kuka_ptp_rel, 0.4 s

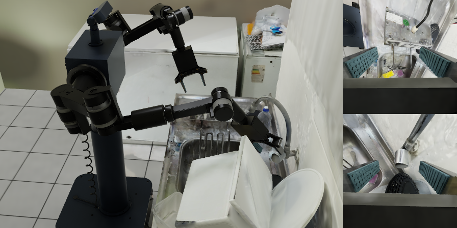R joints 14 51 -45 99 66 -55, 745 -412 233, 60 19 -78, 73 -54 42, 82. L joints -31 89 -65 79 -94 14, 442 39 218, 33 -2 -94, 92 21 32, 84. Camera 492 -1561 1166, -8 82 -56, 99 10 0

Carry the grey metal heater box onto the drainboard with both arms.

R: PTP_REL {A1 1.76, A2 -3.71, A3 -5.86, A4 -0.33, A5 1.86, A6 1.60}
R: GRIP(83.8)
L: PTP_REL {A1 0.72, A2 0.65, A3 0.33, A4 0.61, A5 0.38, A6 -0.26}
